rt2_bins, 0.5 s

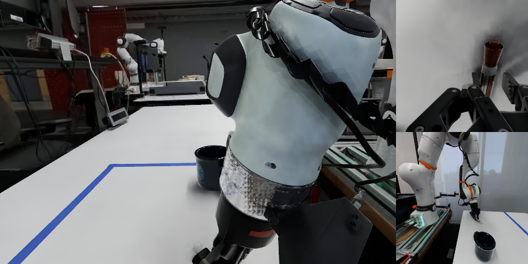R 375 187 18, 23 -20 -95, 66 75 0, 36. Camera 374 436 310, 11 -95 -28, -99 -11 -4

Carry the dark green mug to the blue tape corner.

0 126 99 167 135 135 119 96
